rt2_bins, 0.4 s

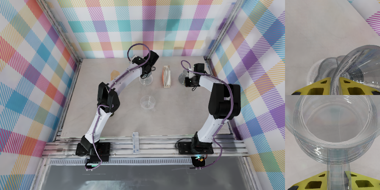R 442 -333 63, 50 1 -87, 0 -100 -1, 14. L 496 18 169, 66 19 -73, 62 -69 38, 7. Camera -108 0 854, 50 1 -87, -1 -100 -1

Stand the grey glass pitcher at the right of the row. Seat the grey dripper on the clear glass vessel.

0 127 127 128 128 129 128 111 128 128 128 128 128 128 255
